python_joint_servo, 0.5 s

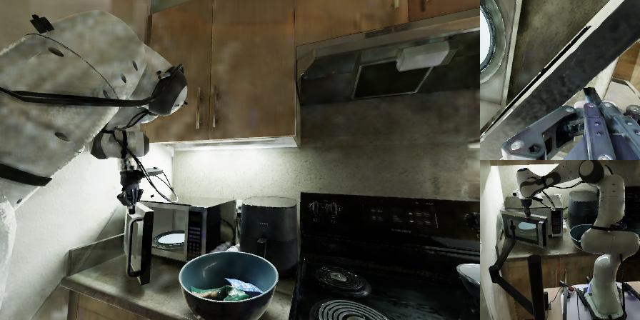R joints -13 31 60 -101 -36 120 -45, 532 394 261, 12 1 -99, -96 -25 -12, 0. Camera -44 -309 423, 92 37 7, 37 -93 2
arm.servo_j([-0.234, 0.534, 1.048, -1.771, -0.629, 2.088, -0.780])
arm.gripper.move(0.000)

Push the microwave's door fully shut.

arm.servo_j([-0.203, 0.639, 0.957, -1.581, -0.651, 2.054, -0.911])
